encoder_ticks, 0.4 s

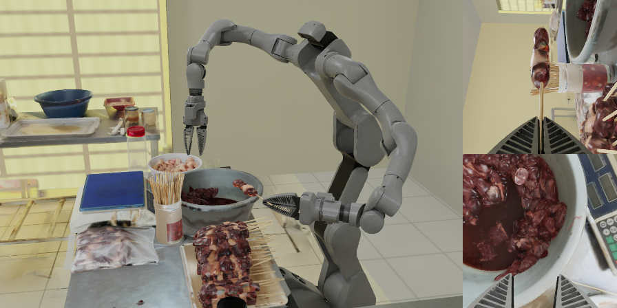R joints 64 -48 -121 -109 95 -63 7, 476 -147 221, 9 16 -98, 86 -52 -1, 45. L joints 82 50 -27 -67 90 -65 63, 384 404 225, 77 -64 -1, -1 1 -100, 2. Camera 968 1692 905, -32 -88 -34, -94 34 0
2774,1502,675,806,3123,1332,2127,45,2981,2613,1735,1284,3071,1307,2770,2

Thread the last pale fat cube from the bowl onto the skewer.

2788,1436,647,815,3121,1326,2114,49,2981,2613,1735,1284,3071,1307,2770,0
